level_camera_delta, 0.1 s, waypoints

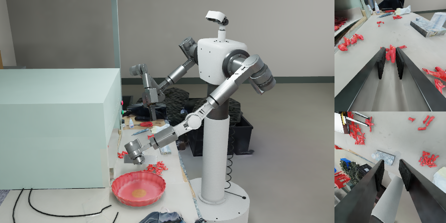R -84 712 1822, 18 91 -39, -35 42 84, 28. L -139 858 1587, -3 45 89, 100 5 0, 18. Camera 878, 0 34 94, 100 0 0

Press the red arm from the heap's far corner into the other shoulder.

R501499499500499501499 L500501500501501500512
